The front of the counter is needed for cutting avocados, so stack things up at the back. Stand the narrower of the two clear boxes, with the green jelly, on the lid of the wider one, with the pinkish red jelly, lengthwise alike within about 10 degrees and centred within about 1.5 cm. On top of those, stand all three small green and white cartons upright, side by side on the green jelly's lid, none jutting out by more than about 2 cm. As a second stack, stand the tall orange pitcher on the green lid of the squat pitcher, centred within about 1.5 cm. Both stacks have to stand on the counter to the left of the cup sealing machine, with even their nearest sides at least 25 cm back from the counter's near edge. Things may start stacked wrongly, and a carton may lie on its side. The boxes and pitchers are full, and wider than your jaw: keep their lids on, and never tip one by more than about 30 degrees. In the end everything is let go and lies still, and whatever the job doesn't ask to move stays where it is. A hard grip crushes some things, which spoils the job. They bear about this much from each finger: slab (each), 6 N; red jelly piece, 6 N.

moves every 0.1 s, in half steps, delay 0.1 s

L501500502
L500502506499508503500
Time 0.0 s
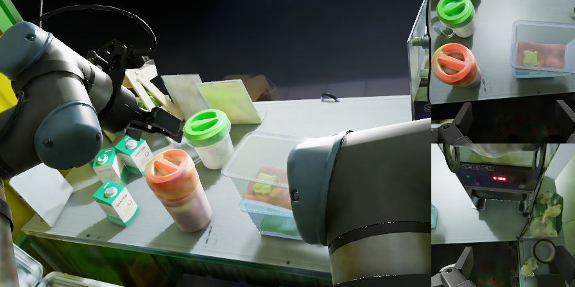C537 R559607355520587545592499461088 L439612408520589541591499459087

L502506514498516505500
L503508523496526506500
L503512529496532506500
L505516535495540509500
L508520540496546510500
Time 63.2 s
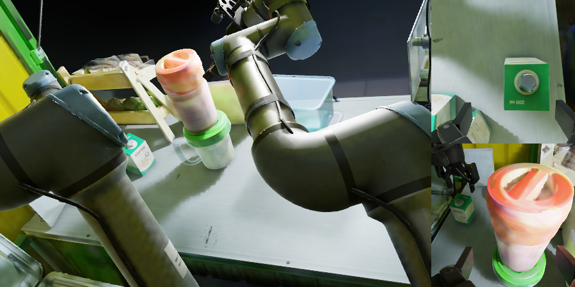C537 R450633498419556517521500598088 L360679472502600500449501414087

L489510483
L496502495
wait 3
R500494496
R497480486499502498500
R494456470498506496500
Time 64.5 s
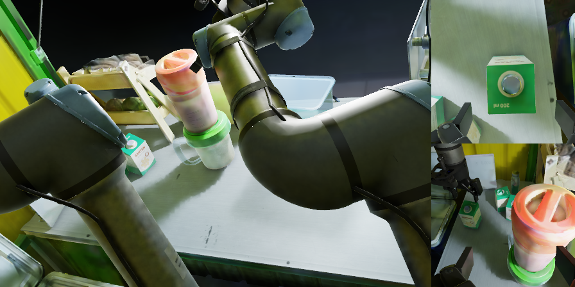C537 R449615482424560524531501595088 L358680470500600500448500415087

R508406361498520494500
R516418349498522494500
R523430339498524496500
R530444336501524497500
R536462340502522499500
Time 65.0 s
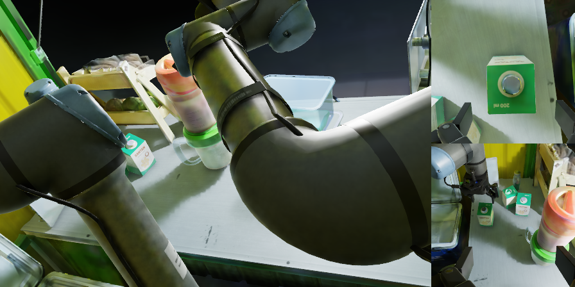C537 R452597448431563536547500588088 L358680470500600500448499415087

R538478349503520501500
R538490361501520502500
R536498377502518504500
R533504400501514502500
R526508427501510502500
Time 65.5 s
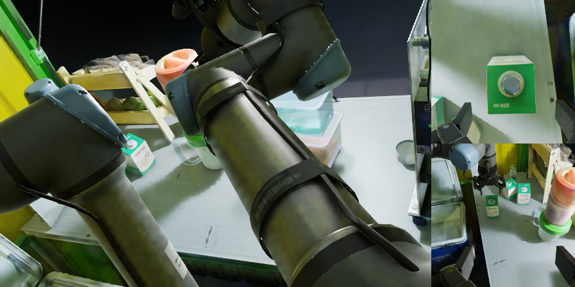C537 R461595416437562547560500580088 L358680470500600500448499415087

R516506455501506502500
R509504479
R501500493
hold
hold
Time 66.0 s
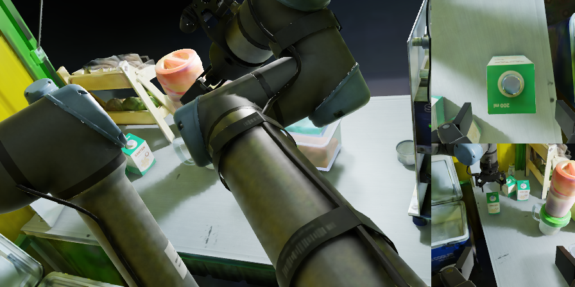C537 R463596412438561548562501579088 L358680470500600500448499415087

hold
R524504495500504500500
R585518480500514500500
R665540454500528500500
R727562420502540499500
R751582384502548499500
R746596356500552500500
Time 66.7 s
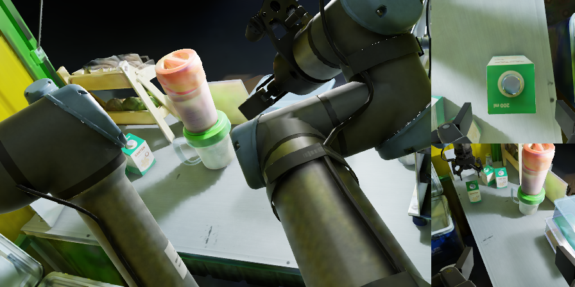C537 R499606399450561561578500563088 L358680470500600500448500415087

R718604340500552500500
R674600345500548500500
R626586369500538500500
R573556414500524500500
R531526459500510500500
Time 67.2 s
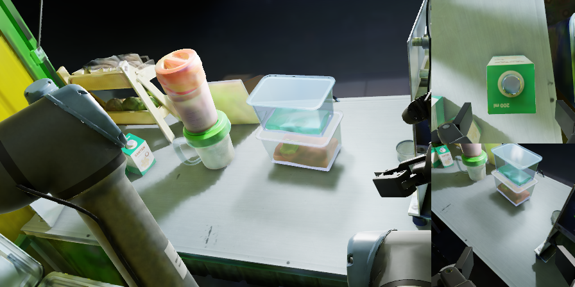C537 R536626368473562574594501533088 L358680470500600500448500415087

R506506489
hold
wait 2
L502512499
L502524499500498500500
L503536497
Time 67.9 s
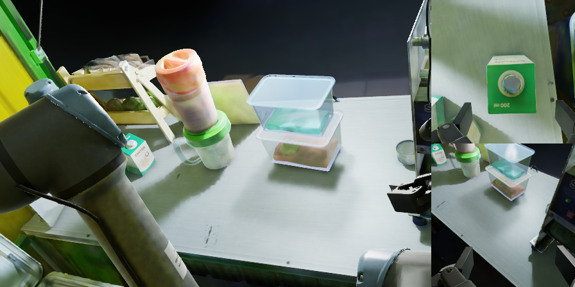C537 R537627367474561575595500532088 L358682470499600500448500414087

L503536497499496498500
L503532497
L502532499
L502534499
L502536499
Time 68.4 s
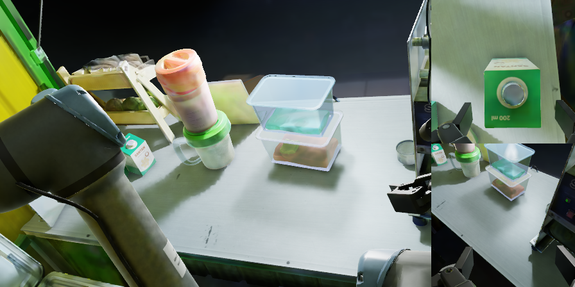C537 R537627367474561575595500532088 L358689470500600500449500414087

L502534499
L502534499
L501536497
L503534497
L503530497
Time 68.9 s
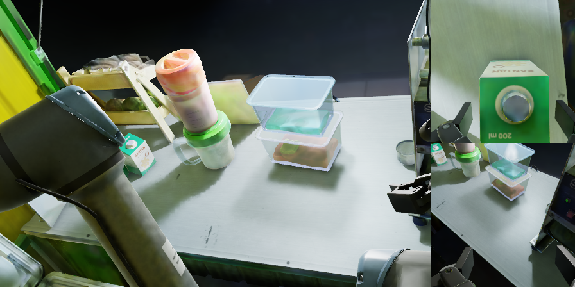C537 R537627367474561575595500532088 L358697470500600500449500414087

L502526499
L502516499500500500460
L502508499500500500460
L504502498500500500460
L502500499500500500460
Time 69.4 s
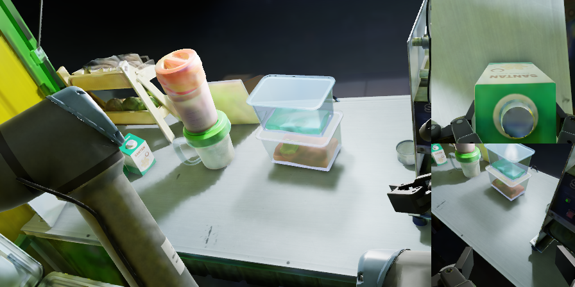C537 R537627367474561575595500532088 L358699470500600500449500414067

L502500499500500500460
L502502499500500500460
L502502499500500500460
L502500499
L503500497
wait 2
L502490499
L502478499
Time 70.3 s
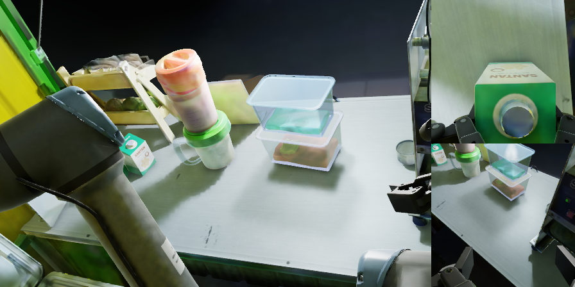C537 R537627367474561575595500532088 L358699470500600500449500414067

L504450498
L504428500
L532408504
L557400507
L578394507
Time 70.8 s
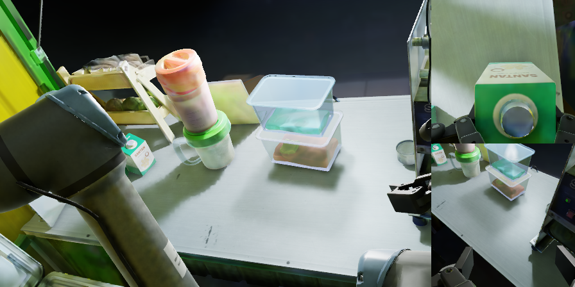C537 R537627367474561575595500532088 L364684470500600499449500414067

L578392507
L580392506
L581392508
L580394506
L580394506
